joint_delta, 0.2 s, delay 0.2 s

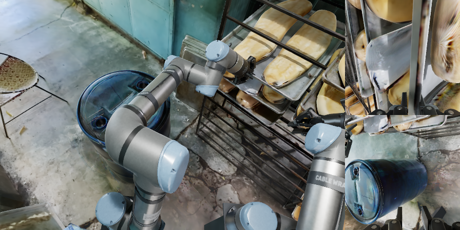R joints -109 -55 -109 -92 122 24, 272 -361 422, 37 43 -82, -52 -63 -57, 30. L joints -115 -111 -83 -38 61 -79, 576 -279 343, 29 -67 -69, 57 -45 69, 16. Camera -97 45 1063, 52 2 -85, 6 -100 1

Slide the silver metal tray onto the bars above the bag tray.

R500500500500500500501 L502500500497495506515
